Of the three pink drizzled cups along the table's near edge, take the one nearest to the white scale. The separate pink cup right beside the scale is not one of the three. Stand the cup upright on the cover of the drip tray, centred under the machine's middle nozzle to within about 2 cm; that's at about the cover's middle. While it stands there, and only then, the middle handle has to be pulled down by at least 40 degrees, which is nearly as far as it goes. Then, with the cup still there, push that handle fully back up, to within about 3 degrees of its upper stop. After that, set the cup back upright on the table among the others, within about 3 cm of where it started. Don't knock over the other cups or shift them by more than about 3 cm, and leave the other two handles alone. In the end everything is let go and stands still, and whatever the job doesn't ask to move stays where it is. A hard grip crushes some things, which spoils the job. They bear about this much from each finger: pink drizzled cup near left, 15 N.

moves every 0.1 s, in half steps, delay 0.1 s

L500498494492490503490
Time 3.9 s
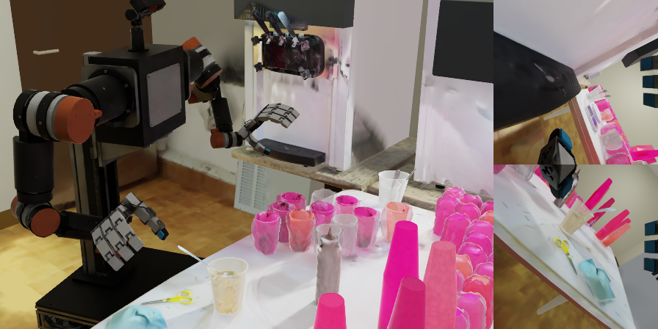C520 R437678593574562473535499594141e356672618 L530677815573563474559422479145e460644898

L500496489484480504491
L498494488482478504496
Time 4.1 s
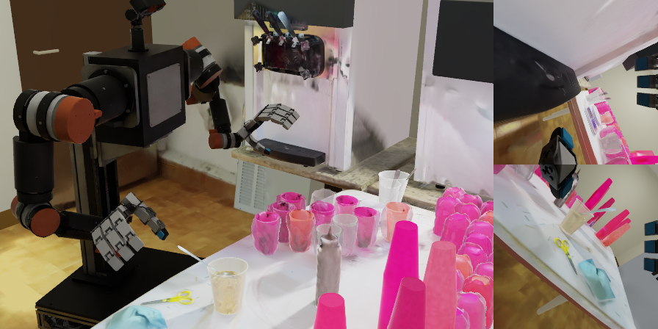C520 R437678593574562473535499594141e356672618 L530677814574562475561422485133e458646897

L498494488483478506494
L500496487481478507492
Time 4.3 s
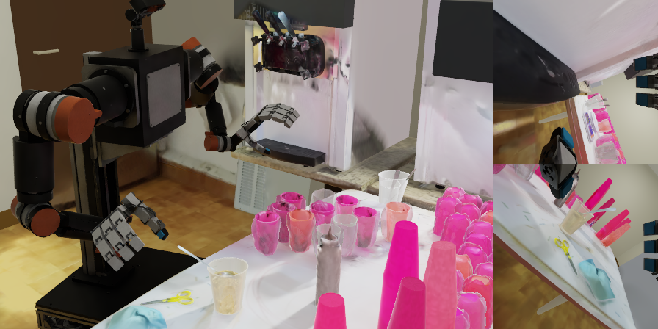C520 R437678593574562473535499594141e356672618 L530676812575562478563422496130e453650894

L500496487481478505494
L500494487482478504494
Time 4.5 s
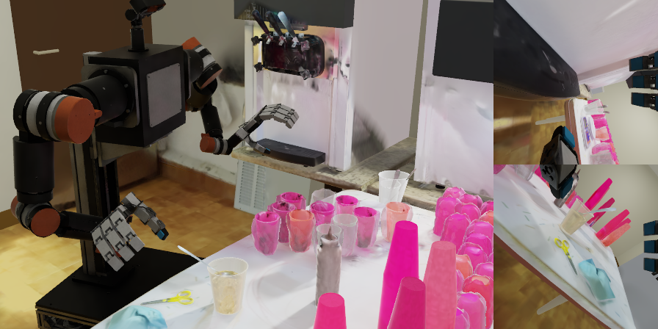C520 R437678593574562473535499594141e356672618 L530676811576562480565424509119e448656889

L500492487482478504493
L498492488482480504493
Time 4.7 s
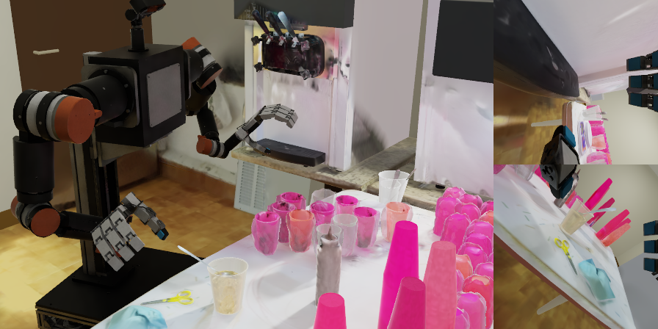C520 R437678593574562473535499594141e356672618 L530675810576562482565426517115e444659886

L497490486481478505494
L499490485481478505493e456532442
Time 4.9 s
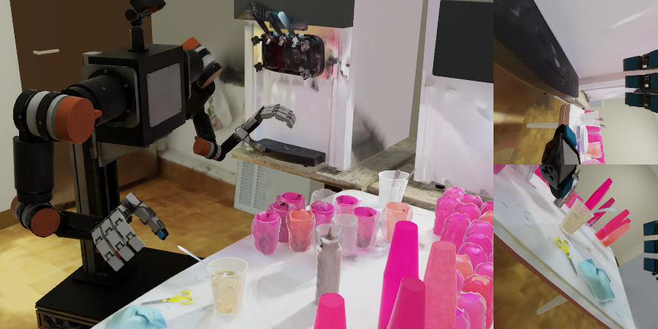C520 R437678593574562473535499594141e356672618 L530674809577562484564428528108e440662881

L500490487483478506494
L500488487483478506494
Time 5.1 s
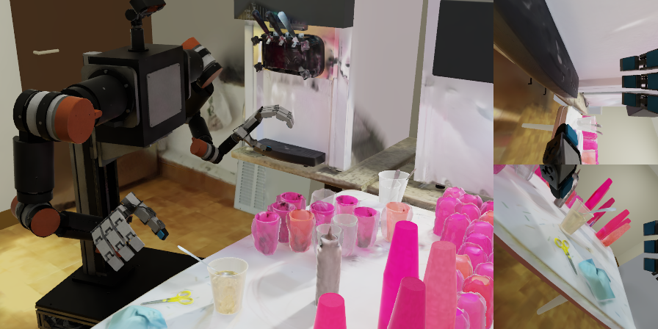C520 R437678593574562473535499594141e356672618 L530673807577563487563432538100e436666874

L500490487481478505494
L500490487482478504493
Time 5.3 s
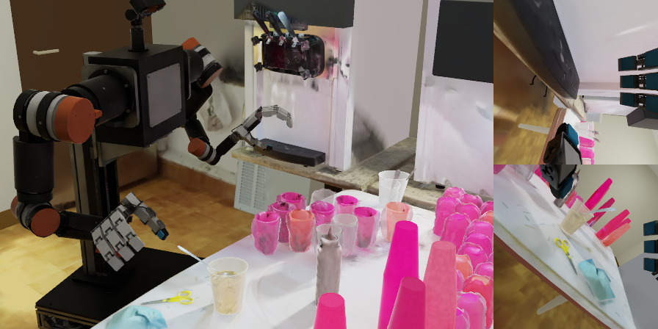C520 R437678593574562473535499594141e356672618 L530672806576564490559437550092e431669866

L499488485482478504494
L500490487481478505493
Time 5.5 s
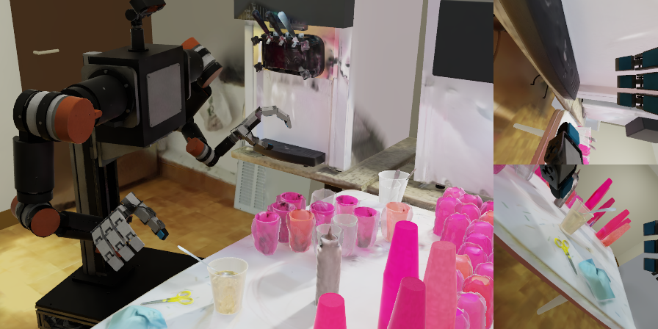C520 R437678593574562473535499594141e356672618 L529671804576564491557440557087e429671860

L500490487481480505494
L499494492490488502500
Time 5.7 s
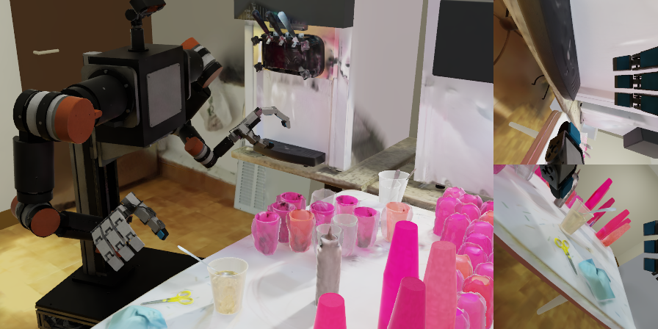C520 R437678593574562473535499594141e356672618 L529670803576565493553446566079e427673853

hold
hold
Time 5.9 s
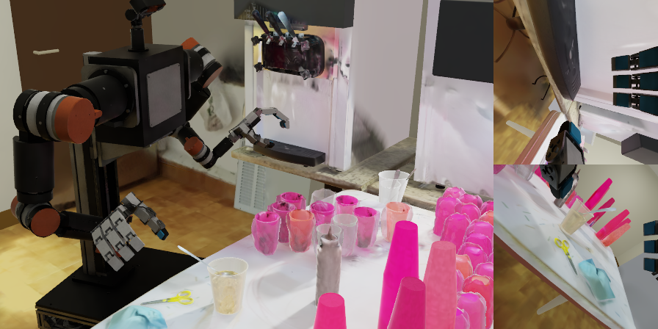C520 R437678593574562473535499594141e356672618 L529669802576565494550448569077e426673849

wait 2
L504504492499502503500e504502499
L516518473496506508500e513506489
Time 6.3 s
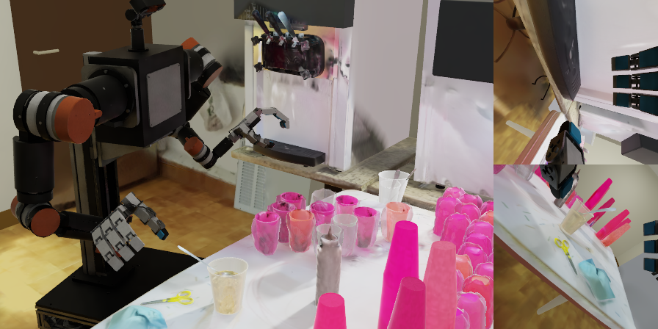C520 R437678593574562473535499594141e356672618 L530670802575566493551449569077e427674848

L530532447495510515500e527512475
L539542420492514520500e540516464
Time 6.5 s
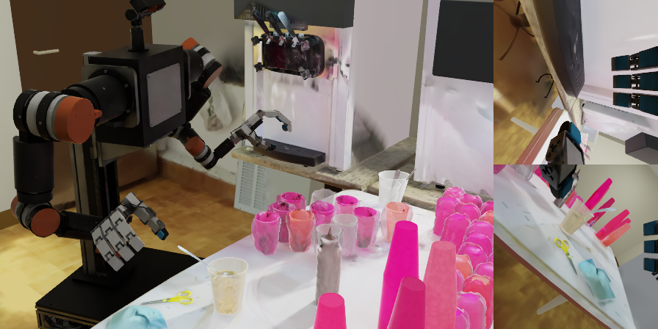C520 R437678593574562473535499594141e356672618 L533674796571570489557453568077e430675846

L544546393489520523500e552518456
L545544367486526526500e562516448
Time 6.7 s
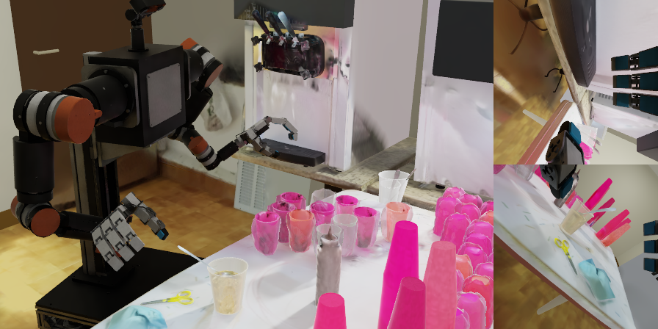C520 R437678593574562473535499594141e356672618 L536678788565574483564459566077e434676843

L538536346486532526500e566512442
L528526330485538524500e572506440
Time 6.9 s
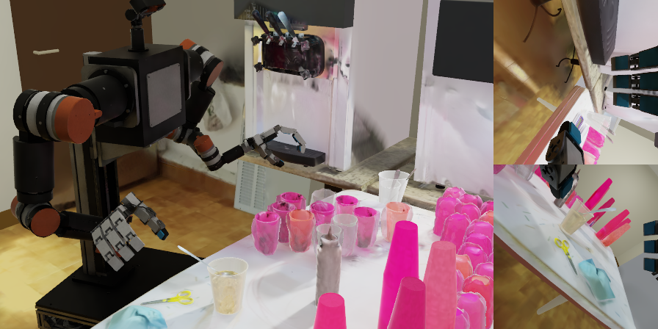C520 R437678593574562473535499594141e356672618 L542684767551581470577473557077e442678835

L514512321487540524500e576502439
L499496320489542521500e573494437
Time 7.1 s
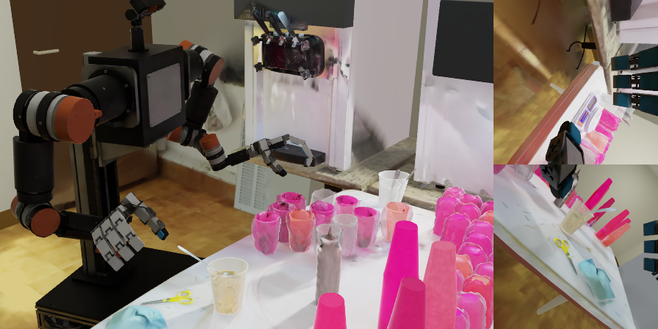C520 R437678593574562473535499594141e356672618 L543687747537583459588484545077e450678829

L484482327487542517500e570488441
L474472346490540514500e563484445
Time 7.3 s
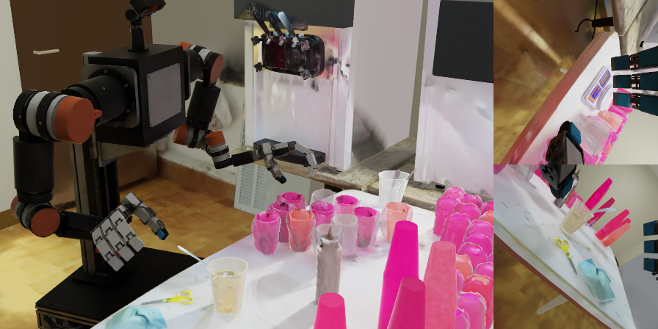C520 R437678593574562473535499594141e356672618 L542686733526584452593491534077e456678824

L469468367493536511500e555482452
L468470393495530508500e545482460
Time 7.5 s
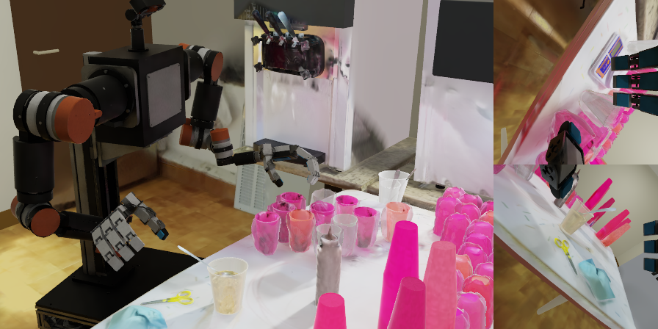C520 R437678593574562473535499594141e356672618 L538683713511583445599498517077e464676817

L472474423496522506500e532486471
L483482457497512503500e519492482
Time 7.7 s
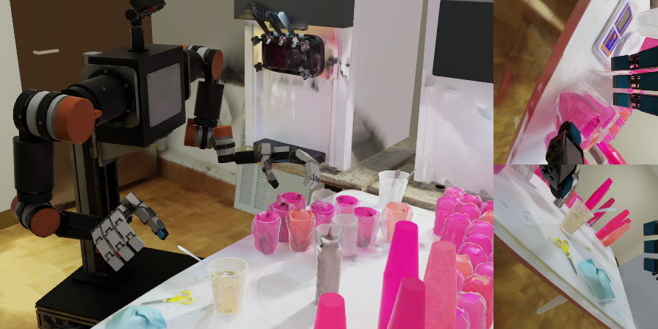C520 R437678593574562473535499594141e356672618 L535680704504582443600501508077e468674814

L495492485e507496495
hold
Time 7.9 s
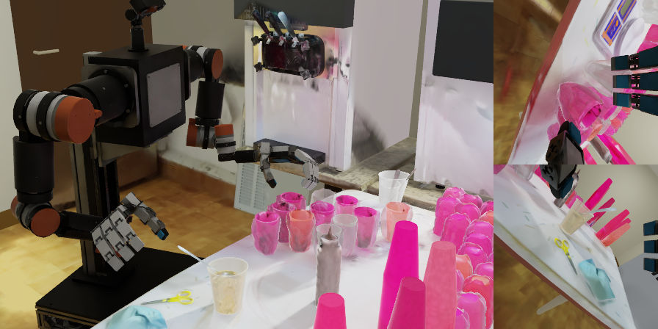C520 R437678593574562473535499594141e356672618 L534679702502582443600501506077e469674813

hold
hold
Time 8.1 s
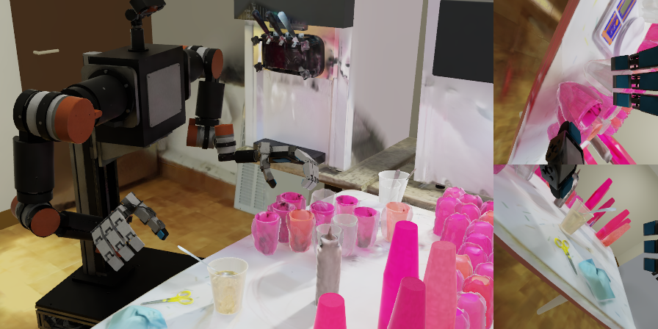C520 R437678593574562473535499594141e356672618 L534679702502582443600501506077e469673812

hold
L500504494
L501510485
L501516485
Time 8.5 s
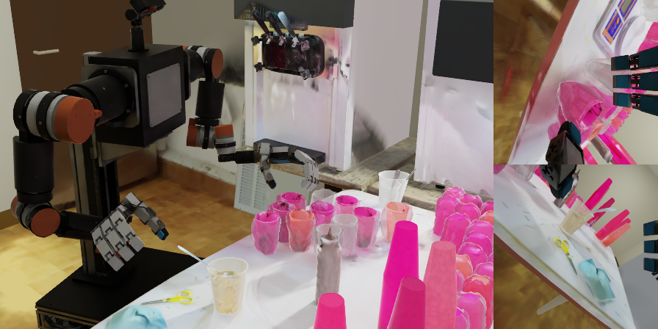C520 R437678593574562473535499594141e356672618 L534680701502582442600501506077e469673812

L501520485
L501520485
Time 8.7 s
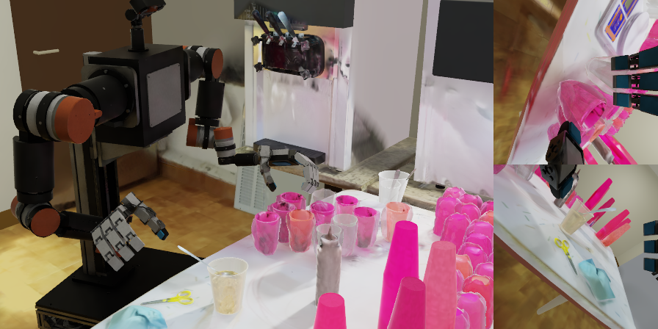C520 R437678593574562473535499594141e356672618 L534682699502582442600501506077e469673810

L501520485
L501520485
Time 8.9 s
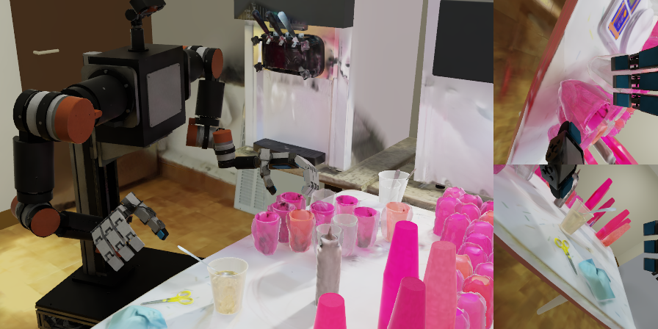C520 R437678593574562473535499594141e356672618 L534684697502582442600501506077e469672807

L498520484
L496520482
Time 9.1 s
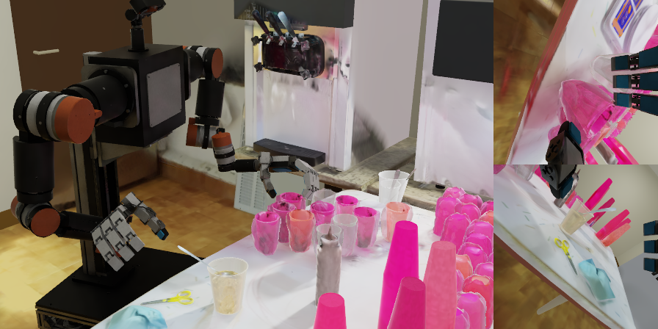C520 R437678593574562473535499594141e356672618 L534686695502582442600501506077e469671806

L495516481
L495514481
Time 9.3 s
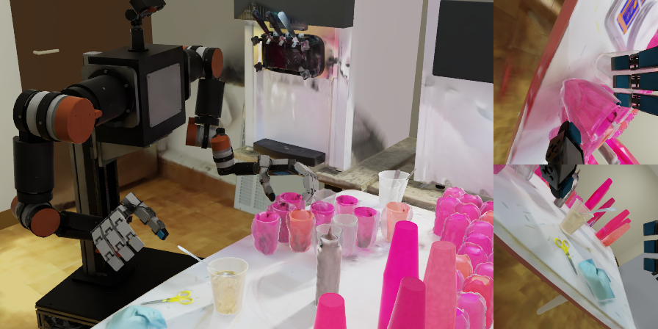C520 R437678593574562473535499594141e356672618 L533688693502582442600501506077e469670803

L495514481
L493516479
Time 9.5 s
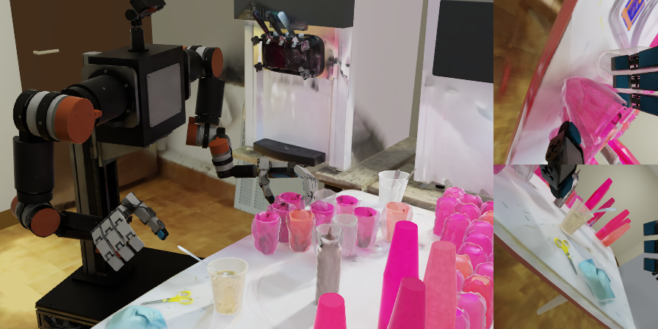C520 R437678593574562473535499594141e356672618 L533690691502582442600502506077e471668801

L494514479
L502506489501502497495
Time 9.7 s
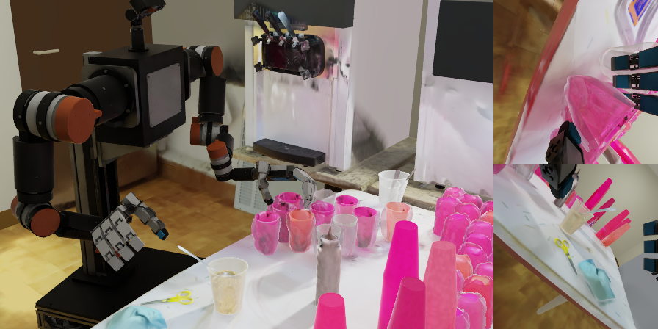C520 R437678593574562473535499594141e356672618 L532692689502582442600502506077e475665798

L509496497501502497495
L511500502500500500492
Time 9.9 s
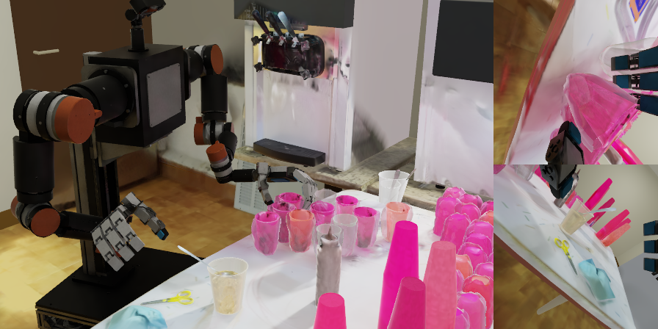C520 R437678593574562473535499594141e356672618 L532692688502582443600501505074e479663796

L513500502500500500492
L513500500500500500492
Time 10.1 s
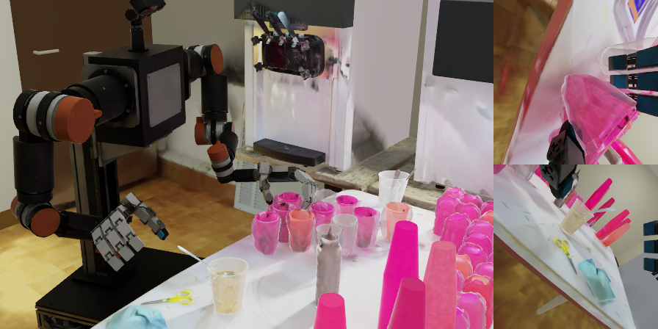C520 R437678593574562473535499594141e356672618 L534692688502582442600501505066e480663796

L511498500500500500492
L511498502500500500495
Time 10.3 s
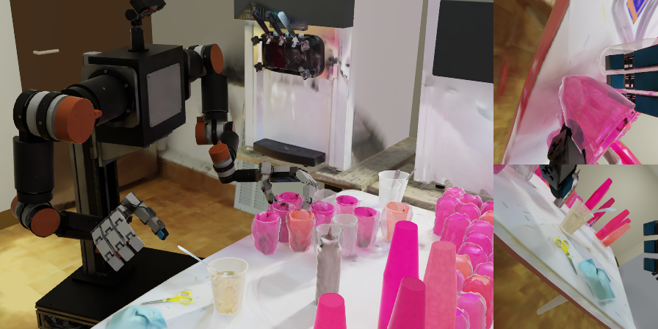C520 R437678593574562473535499594141e356672618 L535692688502582442600501505058e481662796

L513500502
L506488500
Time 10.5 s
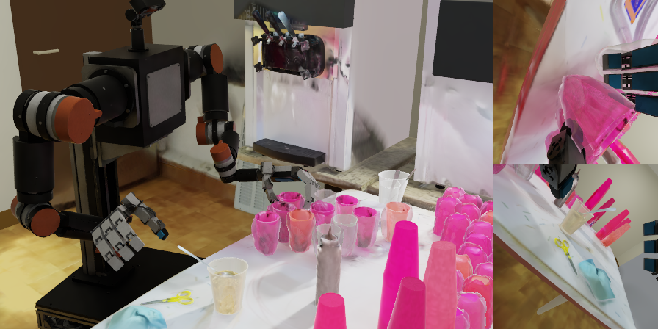C520 R437678593574562473535499594141e356672618 L536692688502582442600501505052e481662797

L500476500
L498476505e473522518
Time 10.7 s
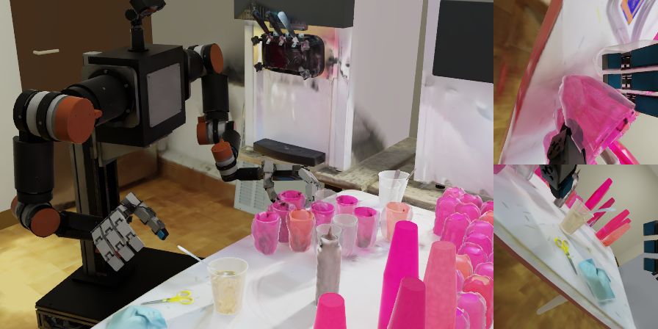C520 R437678593574562473535499594141e356672618 L537690688502582443600501505052e481663797

L497476510e463528522
L495480515
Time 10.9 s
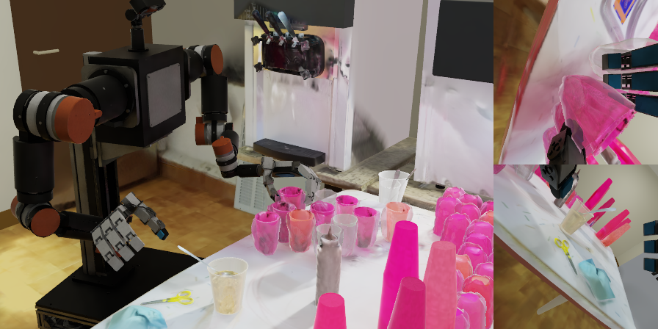C520 R437678593574562473535499594141e356672618 L536687689502582443600501505052e479665799

L493476511
L496488506
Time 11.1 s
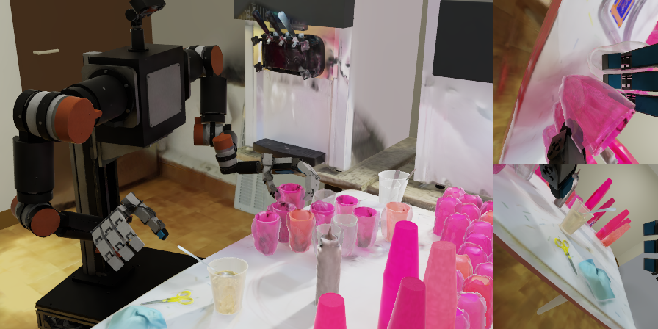C520 R437678593574562473535499594141e356672618 L536685690502582442600501505052e477666801

Le487504500
Le489504498
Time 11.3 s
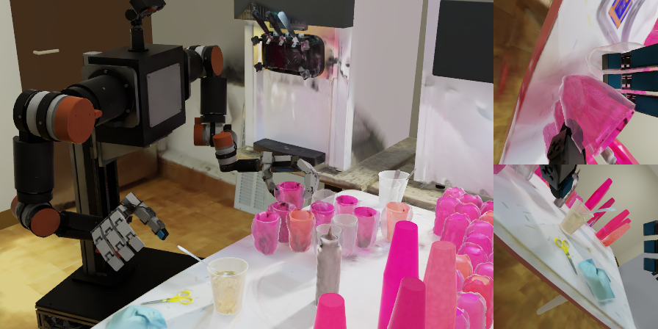C520 R437678593574562473535499594141e356672618 L535684691502582442600501505052e477667802

hold
hold
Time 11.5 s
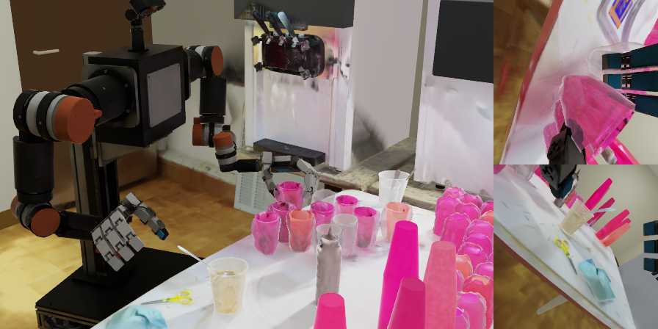C520 R437678593574562473535499594141e356672618 L535684691502582442600501505052e476667802

hold
L508496505501496497500e497500499
L528486524502486493500e497500499
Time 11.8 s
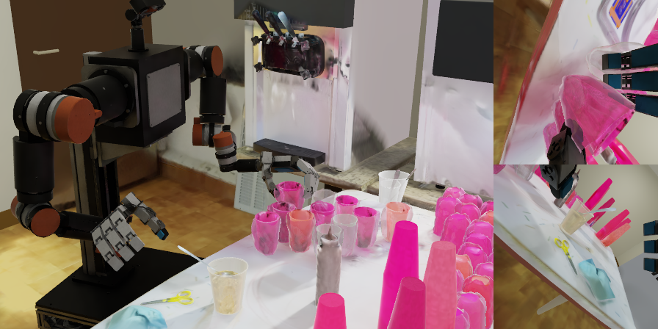C520 R437678593574562473535499594141e356672618 L536683691503582443600501506052e476667802

L552470549502476489500e497502503
L572456576501464485500e495504504
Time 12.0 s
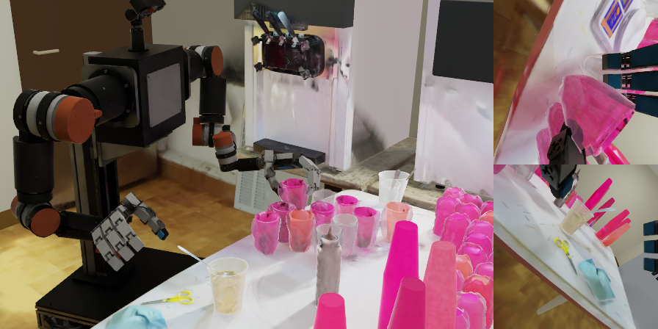C520 R437678593574562473535499594141e356672618 L540681695510582444599497513052e476667802

L582448604502454482500e493504505
L586440633504444482500e492506507
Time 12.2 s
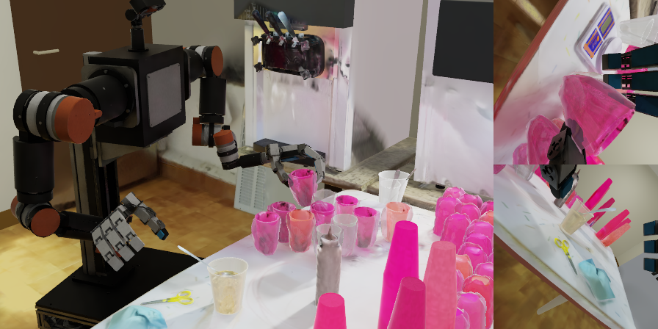C520 R437678593574562473535499594141e356672618 L549676705524581447595490529052e475668803

L580436663500436483500e489506506
L565438685499430485500e488506509
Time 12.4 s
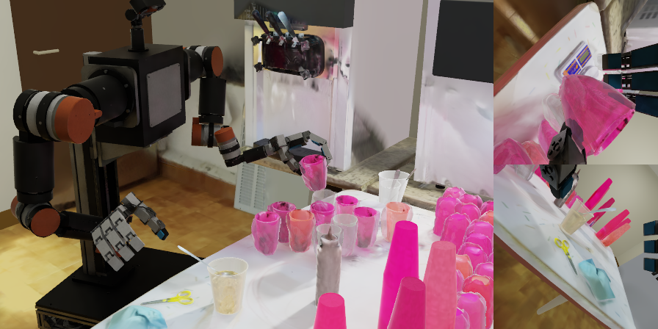C520 R437678593574562473535499594141e356672618 L560666727546579459581482556052e474668803

L542446704498426490500e490506508
L514454714497424492500e489508510
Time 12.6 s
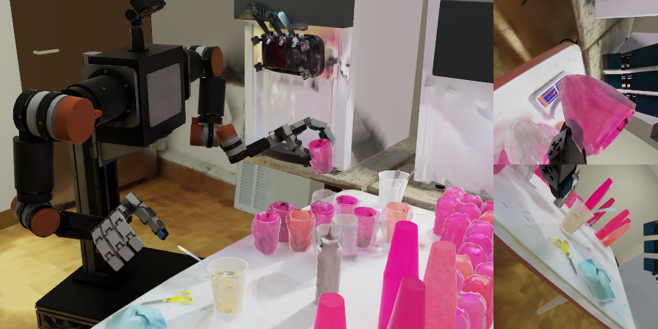C520 R437678593574562473535499594141e356672618 L564662744556577470566479572052e473669804

L486470715493422498500e488506509
L461486705488426502500e488506509
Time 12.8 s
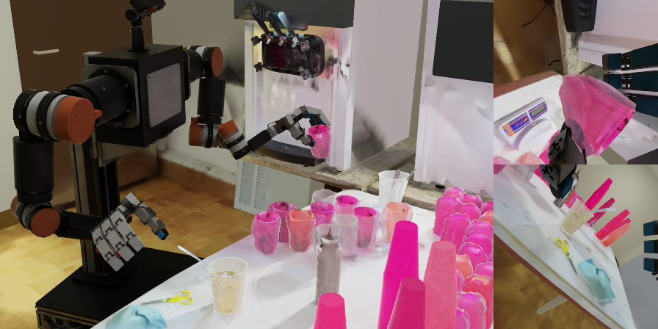C520 R437678593574562473535499594141e356672618 L564657774565576493533480592052e472670805

L441500685486430503500e488506509
L426514661485434505500e491504505
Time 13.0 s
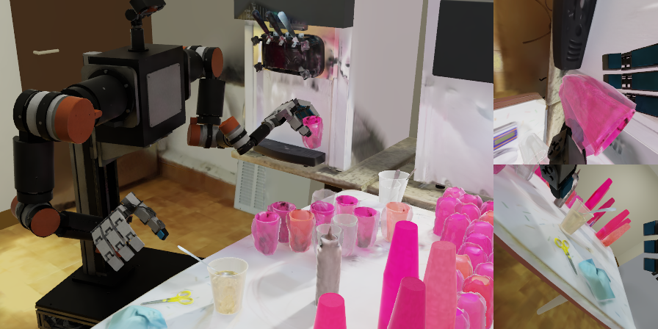C520 R437678593574562473535499594141e356672618 L559656791565576503513484598052e471670806

L422520632482442504500e491504505
L425524604482452504500e491504505
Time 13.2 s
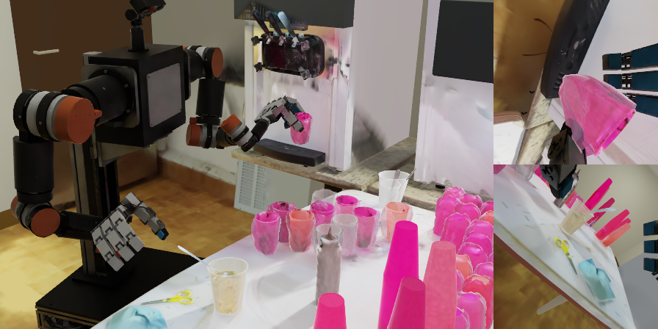C520 R437678593574562473535499594141e356672618 L551658808561578514489491599053e470671807

L434526575485462505500e493504505
L452522549488472502500e495502504
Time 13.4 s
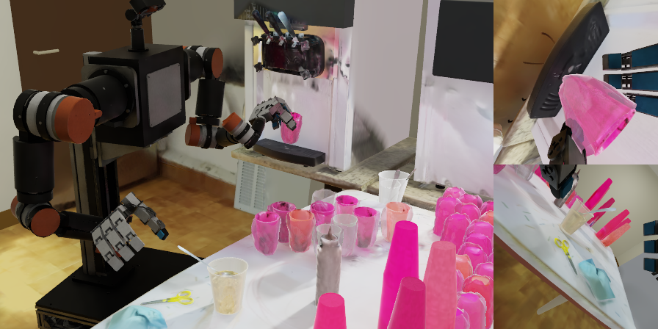C520 R437678593574562473535499594141e356672618 L541662820555581520469498595053e469671807

L472512527492484501500e496502501
L491504510e498500501
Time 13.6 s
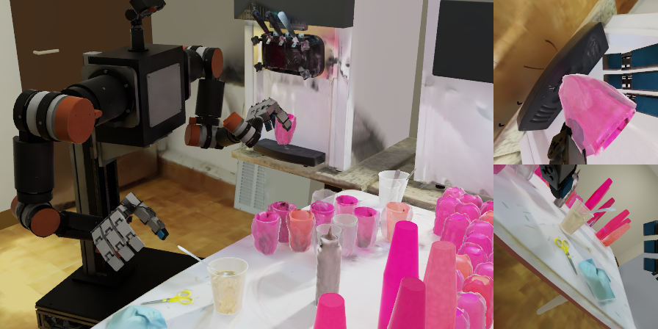C520 R437678593574562473535499594141e356672618 L538663822554581521463500593053e469671807

hold
hold
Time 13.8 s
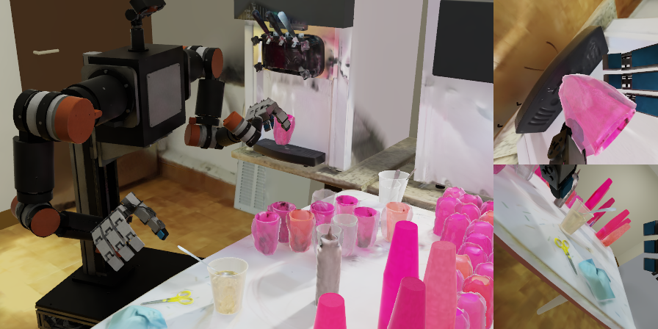C520 R437678593574562473535499594141e356672618 L537663823554582521462501593053e468671807

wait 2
L505506507500498500500
L511514513500494500500
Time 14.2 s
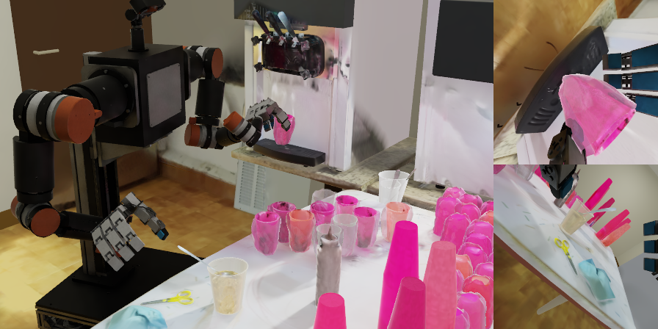C520 R437678593574562473535499594141e356672618 L538664824553582521462501592052e469671808

L514516514500492500500
L514516514500494500500
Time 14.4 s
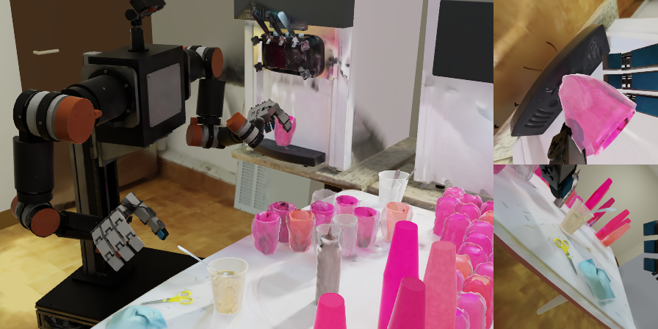C520 R437678593574562473535499594141e356672618 L539666825553582523459501591052e471671808

L507514508
L501510502e490500491
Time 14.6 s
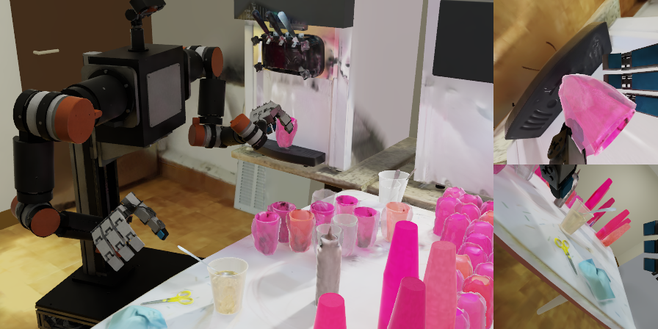C520 R437678593574562473535499594141e356672618 L540667826553582523458502591052e472671808

L500508500e484498486
L498508501
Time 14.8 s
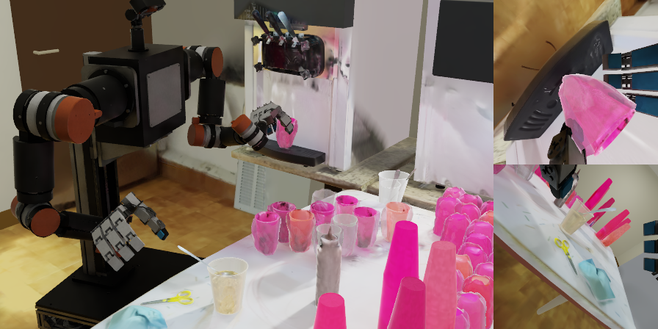C520 R437678593574562473535499594141e356672618 L540668826553582523458502591052e471671808

L498504501501500502532
L500500500500500500532
